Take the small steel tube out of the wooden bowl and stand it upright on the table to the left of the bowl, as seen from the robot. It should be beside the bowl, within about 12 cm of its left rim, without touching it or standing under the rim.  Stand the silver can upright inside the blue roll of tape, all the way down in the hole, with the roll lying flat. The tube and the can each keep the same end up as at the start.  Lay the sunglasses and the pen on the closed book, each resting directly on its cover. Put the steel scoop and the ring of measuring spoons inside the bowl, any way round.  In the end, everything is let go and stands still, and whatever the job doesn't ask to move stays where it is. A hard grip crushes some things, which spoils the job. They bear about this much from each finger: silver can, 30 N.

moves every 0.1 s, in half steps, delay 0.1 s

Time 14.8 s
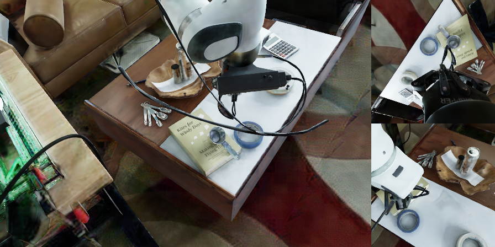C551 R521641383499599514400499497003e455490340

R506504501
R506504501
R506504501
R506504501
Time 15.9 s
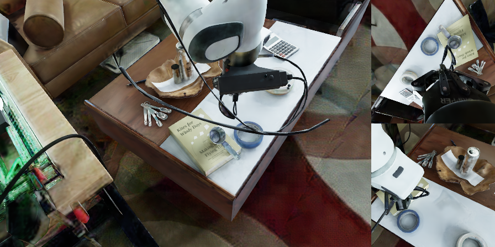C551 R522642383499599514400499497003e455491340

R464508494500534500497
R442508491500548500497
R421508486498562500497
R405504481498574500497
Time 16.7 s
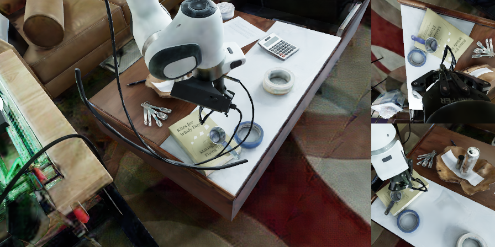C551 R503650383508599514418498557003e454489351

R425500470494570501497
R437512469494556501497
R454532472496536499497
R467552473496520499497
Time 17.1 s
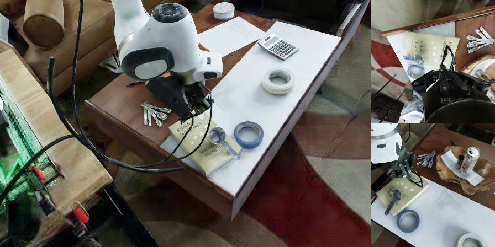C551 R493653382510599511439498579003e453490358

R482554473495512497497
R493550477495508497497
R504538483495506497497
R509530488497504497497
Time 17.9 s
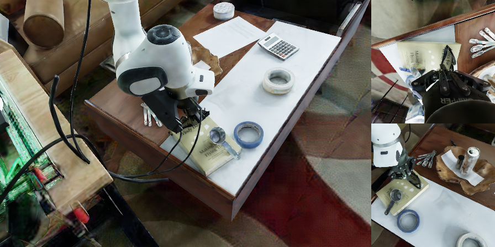C551 R490663380510599510442498581003e454498359

R507498486495502497525
R505498486495502497525
R503498487496502499522
R500498492498500499512
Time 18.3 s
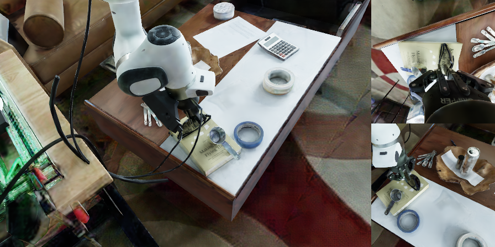C551 R491663379511599509443499582025e454499360

R499498496
hold
R497498497
R498498499
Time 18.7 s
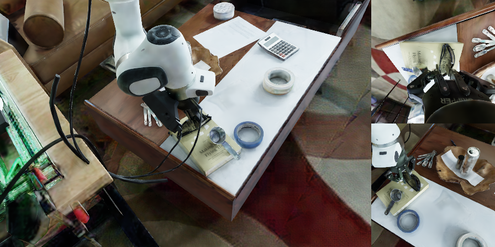C551 R491663378512599509443500582028e454499361

hold
hold
hold
hold
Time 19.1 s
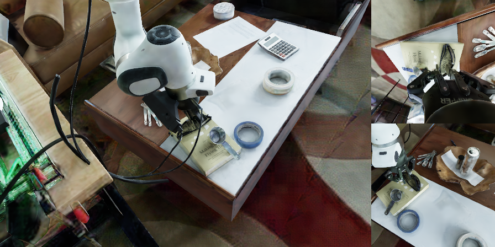C551 R491663378512599509443500582028e454498361

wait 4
R500480500
R500462500
R496426511500500500532
R490394521500500502532
R476394563503502497529
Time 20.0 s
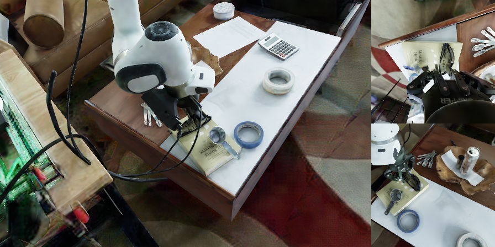C551 R492657379513599509443500582041e452494362

R458404602506504492519
R442434639508506490509
R432458658509508488500
R432476666509510488500
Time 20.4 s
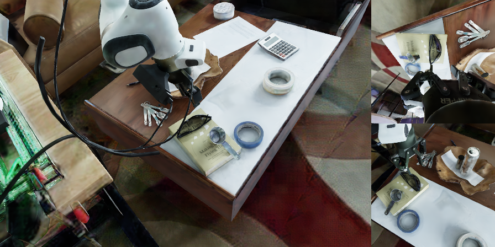C551 R486646397519597512443501582060e446485372

R436484665509512488500
R444490665511512485500
R452498665513512485500
R462518655511512487500
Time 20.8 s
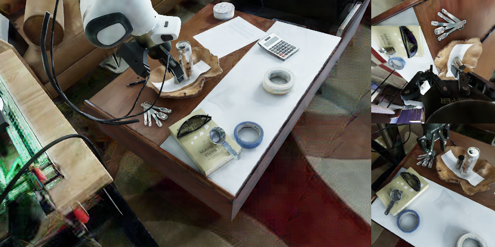C551 R475642422526595516445501584060e436486389

R470538643510510489500
R484552608507508494500
R498558579505508495500
R510550543503508497500
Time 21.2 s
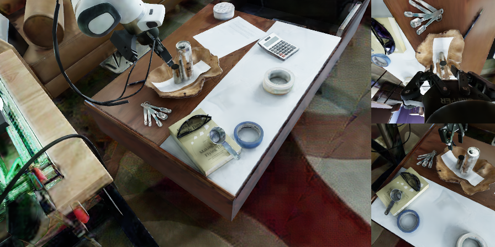C551 R468645440530593518447501585060e426490401

R517538521502506500500
R519526512502506501500
R519516510502506501500
R513514511
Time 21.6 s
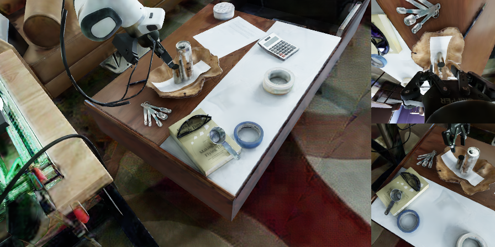C551 R469648441532593518448502585060e424494404

R509514512
R504514509
R501512506
R500508502
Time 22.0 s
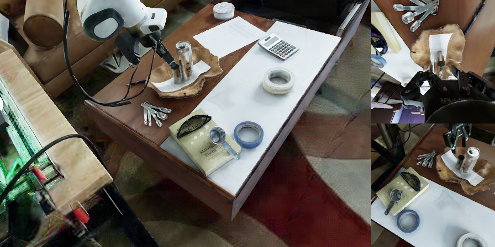C551 R470650442532593518450500586060e424496404

hold
hold
hold
hold
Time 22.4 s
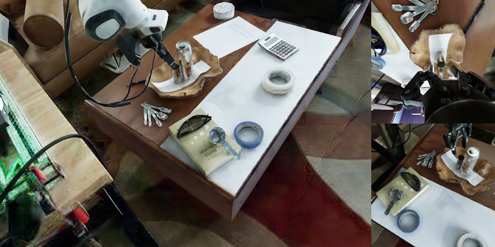C551 R470650443531593518450500586060e424497404

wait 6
R501512504
R503526505
R511550512
R516572517
R519576518
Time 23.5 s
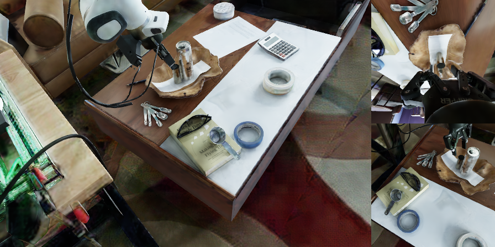C551 R471654443530594518450500586060e424500405

R519572518
R516558517
R514548517
R511532514
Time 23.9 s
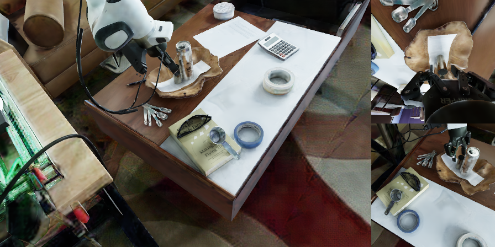C551 R472662444530594518450500586060e424507405

R509522512
R506514509
R504510507
R503508505
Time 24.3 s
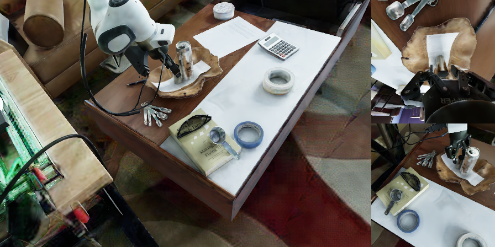C551 R473664445530593518450500586060e424510405

R503508505
R501508504500500498460
R500506502500500498460
R500504500500500500460
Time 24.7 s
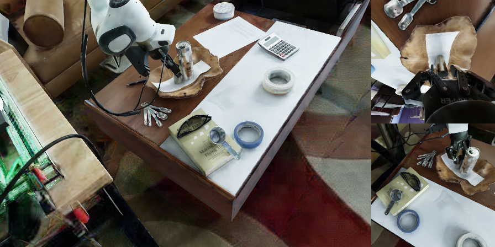C551 R473665446531593518449500586046e424511406

R500500500500500500466
R502498500500500500476
R502498500500500500480
R502498500500500500481
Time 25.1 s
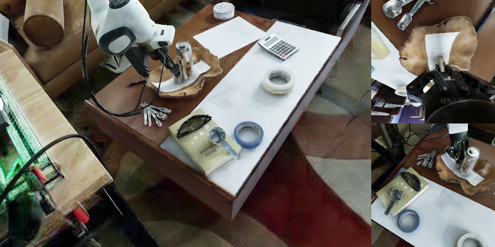C551 R473665446531593518449500586031e423511406

R502498500500500500481
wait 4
R495478495
R490458492
R479420490
R468384487
R462378496
R456384506
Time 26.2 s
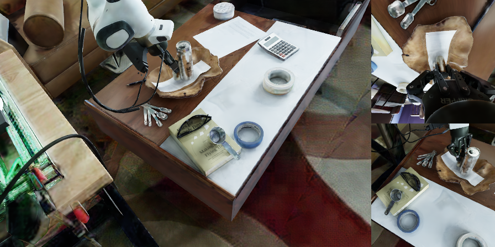C551 R473657446531593519450500586031e423504406

R462414503
R466446496
R474470486
R481482482
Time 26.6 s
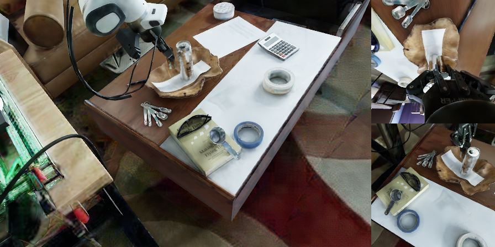C551 R469648449532593519450499586031e420496407

R488484482
R491482486
R492482492
R495484497
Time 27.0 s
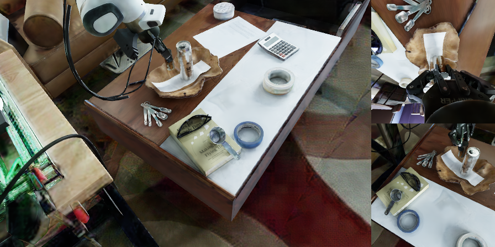C551 R468648447531593518450500587031e420494407

R496488501
R496494501
hold
hold
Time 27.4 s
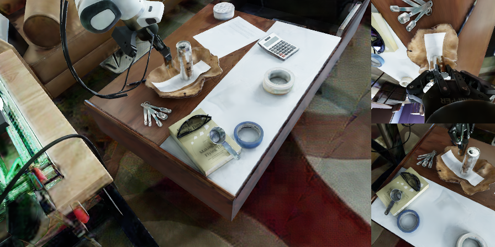C551 R468646447531593518449500586031e420492407

R502504501
R504504501
R504504501
R504504501
R504504501
R504504501
R504504501
R496504517
R487504534
R472504572
R457508605
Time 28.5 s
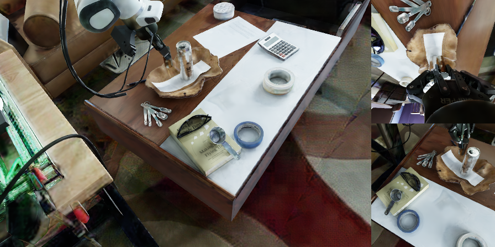C551 R467645449531593518450500587031e416492408

R444512638500480500490
R439516662500464500490
R455528642498450500490
R475538613498442499490
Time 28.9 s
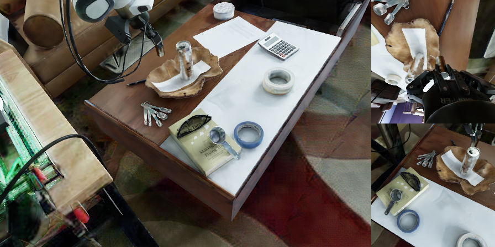C551 R456645471528593524438499579031e406495414

R497564577496452499490
R506588552496466501490
R508606533499480502490
R502614526499488502490
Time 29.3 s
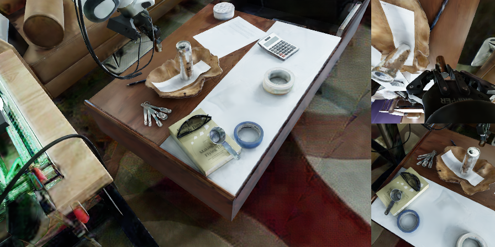C551 R455652479524593528424501565031e405504415

R501600520500492502490
R499580521500494502490
R501558520
R501544520
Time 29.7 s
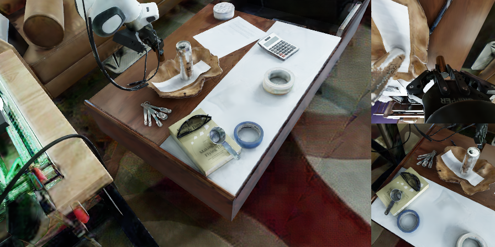C551 R455664479524593528423501564031e406515415

R500530518
R500522516
R499516513
R498514511
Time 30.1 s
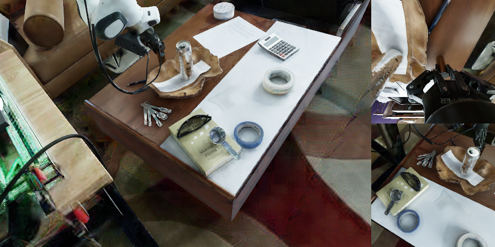C551 R455666481524593529423500564031e406519415

R498512509
R497512507
R499512506499498502527
R500508502499498502527
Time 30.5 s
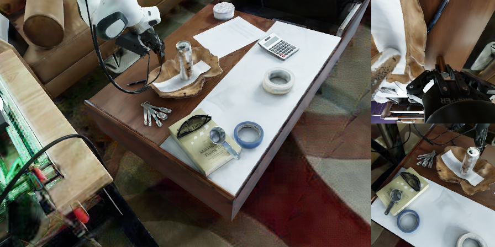C551 R455667482523593529422500562031e406519415

R500506502498500500526
R500502500498502500517
R500502498500502500507
hold
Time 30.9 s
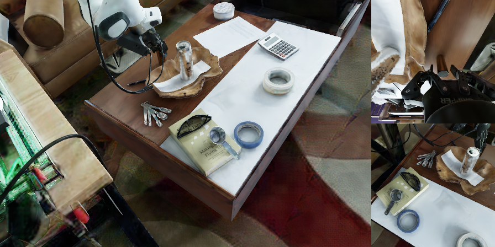C551 R456668482522593528422500562058e407520415

R496500499
hold
hold
hold
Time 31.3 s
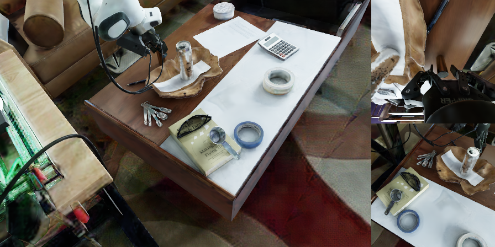C551 R455668482522593528422499562058e406520415

hold
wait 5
R500482498
R500464498
R497428497
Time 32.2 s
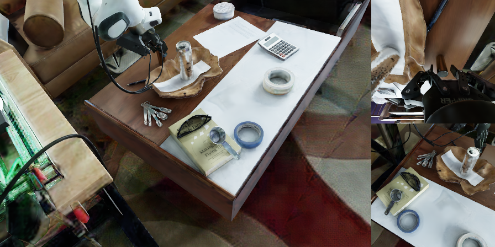C551 R456668482523593529422500562058e406518415

R495394497
R492354494
R489326490
R499320467493500506524
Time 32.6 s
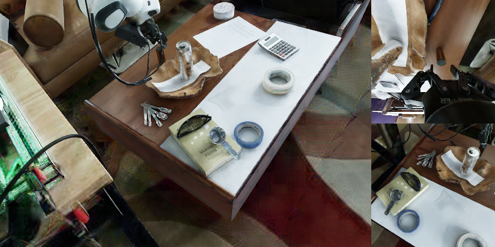C551 R457653485525592531422500563058e406507415

R506324447492502508524
R532362408485504514521
R554394379480506519511
R576430359477508524500
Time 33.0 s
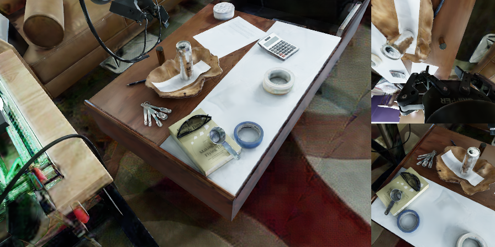C551 R464632479525593527424501565082e408488412

R589452352477508526500
R582480368482504521500
R572500385488500517500
R543516418493496514500
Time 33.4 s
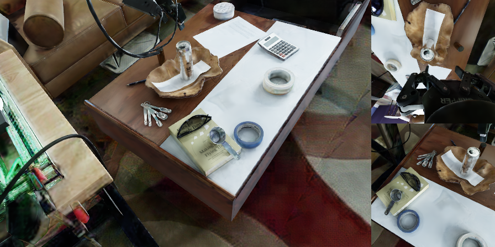C551 R481627459519597517429502570082e415479405

R522526446496494511500
R501520477498494509500
R486514495500492508500
R483508506500492508500
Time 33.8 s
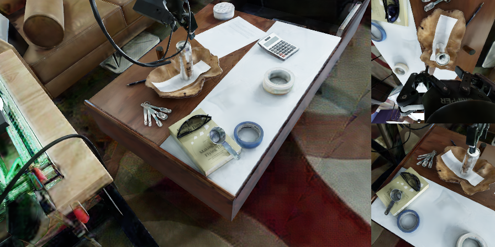C551 R486630451518597515429502571082e420479402

R486504509501492506500
R489502507501494506500
R493502504501494506500
R495502503501494506500
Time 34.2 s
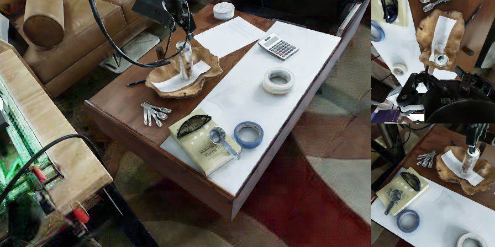C551 R484631452517597515428501570082e420480402

R498500500501496504500
hold
R499496502
R497496505
